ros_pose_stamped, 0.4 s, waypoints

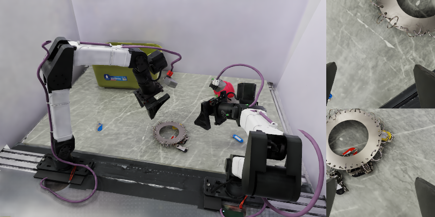R 223 -184 140, 51 76 -39, 81 -58 -8, 87. L 245 44 126, 18 -22 -96, -77 -64 0, 87. Camera -452 -143 705, 77 14 -62, 17 -98 0
right_pose: {position: {x: 0.2233, y: -0.1837, z: 0.1397}, orientation: {x: -0.752, y: -0.362, z: -0.476, w: 0.279}}
right_gripper: {position: 0.0867}
left_pose: {position: {x: 0.2446, y: 0.0435, z: 0.1259}, orientation: {x: 0.896, y: -0.420, z: 0.131, w: 0.064}}
left_gripper: {position: 0.0869}

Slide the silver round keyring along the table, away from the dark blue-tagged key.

right_pose: {position: {x: 0.2751, y: -0.2077, z: 0.1598}, orientation: {x: -0.803, y: -0.177, z: -0.512, w: 0.248}}
right_gripper: {position: 0.0870}
left_pose: {position: {x: 0.2726, y: 0.0874, z: 0.1492}, orientation: {x: 0.914, y: -0.278, z: 0.273, w: 0.113}}
left_gripper: {position: 0.0874}
